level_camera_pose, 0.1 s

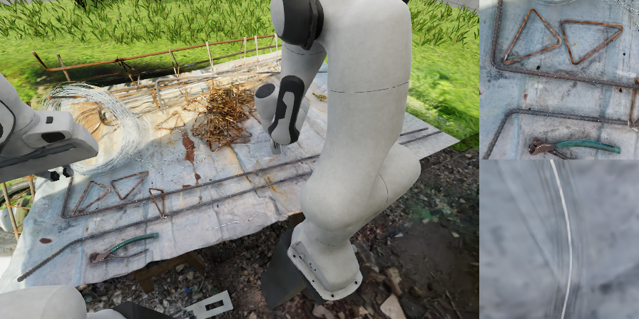R 167 683 667, 29 95 14, 3 -15 99, 23. L -407 419 296, 0 100 -1, 91 0 41, 16. Camera 708, 1 77 63, 100 -1 0
R542671417529595514503485599023 L398605324500600499591500541016

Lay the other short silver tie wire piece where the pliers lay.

R542672418529595514503485599025 L398605324500600500591500540016
